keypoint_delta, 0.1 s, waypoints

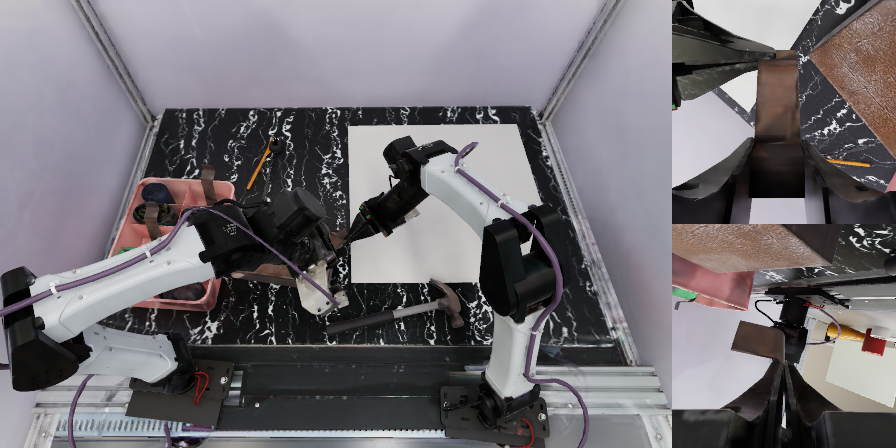R 18 709 380, -62 76 -20, 57 25 -78, 2. L -41 645 353, 48 82 32, -74 57 -34, 29. Camera 852, -1 86 51, 100 1 0

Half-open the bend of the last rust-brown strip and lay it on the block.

R500503499506502489499497495 L500501497522484510478518491
